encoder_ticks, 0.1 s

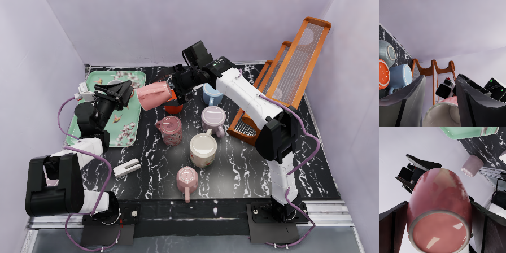R joints 37 121 121 -47 -34 99, 361 120 258, 12 77 -62, -70 -38 -61, 78. L joints 6 80 30 56 24 -83, 398 243 251, 94 -31 11, -15 -10 98, 39. Camera -126 17 852, 51 0 -86, -1 -100 -1
2468,3427,3422,1518,1663,3179,78,2114,2961,2395,2689,2326,1099,39

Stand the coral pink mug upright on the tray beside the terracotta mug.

2448,3420,3435,1560,1588,3230,37,2107,2938,2289,2865,2335,951,40
